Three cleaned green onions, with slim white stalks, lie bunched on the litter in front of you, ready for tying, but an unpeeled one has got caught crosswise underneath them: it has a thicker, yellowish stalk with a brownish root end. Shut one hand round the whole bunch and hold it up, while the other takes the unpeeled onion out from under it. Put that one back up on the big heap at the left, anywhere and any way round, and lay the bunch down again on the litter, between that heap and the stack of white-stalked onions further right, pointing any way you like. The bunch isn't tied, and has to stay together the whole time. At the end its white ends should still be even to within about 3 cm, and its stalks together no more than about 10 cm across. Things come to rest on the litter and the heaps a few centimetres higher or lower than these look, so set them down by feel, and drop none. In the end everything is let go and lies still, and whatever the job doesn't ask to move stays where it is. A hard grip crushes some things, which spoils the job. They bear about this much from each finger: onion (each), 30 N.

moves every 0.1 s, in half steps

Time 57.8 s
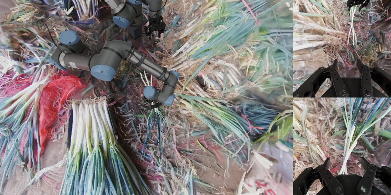C577 R526810319518598509411520458088 L522747411506596475403500475061

R500468498
R498468496
R498472496
R498468496
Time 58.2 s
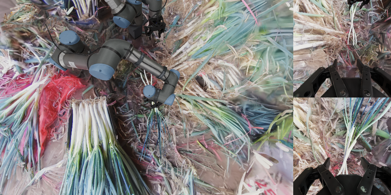C577 R526806319518598509411520458088 L522747411506596475403500475061

R498472498 L500498500498500500500
R498474498
R498476498
R498478498
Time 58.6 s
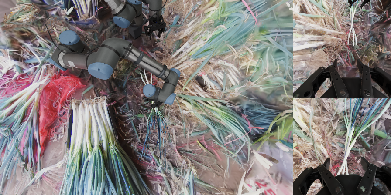C577 R526802319518598509411520458088 L523746411507596474403500475061

R500484496
R500486496
R500486496
R498486498
